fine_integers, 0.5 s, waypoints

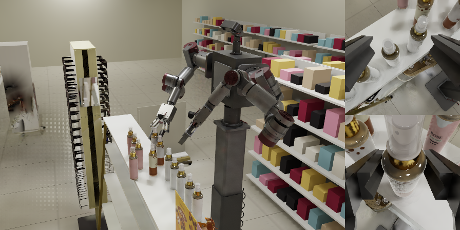R 468 107 118, 57 42 -71, 59 -81 0, 40. L 432 416 240, 46 -33 -83, -58 -81 0, 59. Camera 942 1675 848, -32 -88 -34, -94 34 0
46821,10660,11773,-25711,-8321,-10613,3998,43185,41581,23976,27030,-8648,8330,5920

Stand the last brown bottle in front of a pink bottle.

46819,10528,10040,-25758,-8391,-10570,5929,43188,41579,23966,27032,-8646,8328,6012
